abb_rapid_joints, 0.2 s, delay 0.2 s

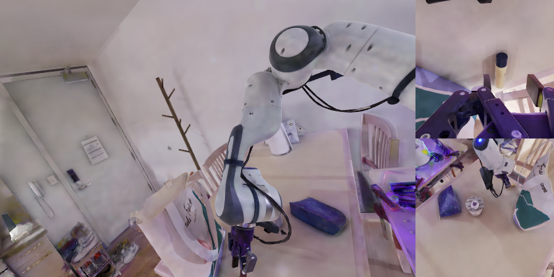R joints -18 46 39 -126 47 189 -95, 563 203 50, 29 39 -88, -80 60 0, 47. Camera 224 536 613, 57 -79 -23, -79 -47 -39
MoveAbsJ [-18.3,45.8,39.4,-125.9,47.4,188.7,-94.9], vmax, fine, tool0;
g_MoveTo 47.2;

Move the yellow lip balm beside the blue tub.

MoveAbsJ [-16.8,52.6,37.9,-120.4,43.9,188.9,-96.3], vmax, fine, tool0;
g_MoveTo 47.5;
